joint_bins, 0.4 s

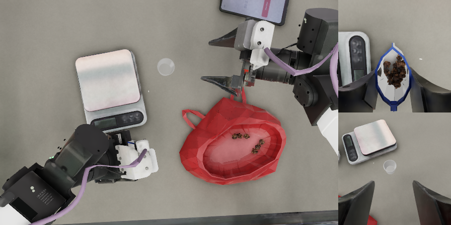R joints 5 108 76 -20 -64 -50, 418 -128 141, 19 92 -35, 98 -20 0, 68. L joints -41 90 45 -10 23 30, 230 43 44, 14 -64 -75, -98 -21 0, 46. Camera 302 0 706, 2 -9 -100, 2 -100 9

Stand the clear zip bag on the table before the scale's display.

128 128 128 128 128 128 192 129 128 128 128 128 127 216
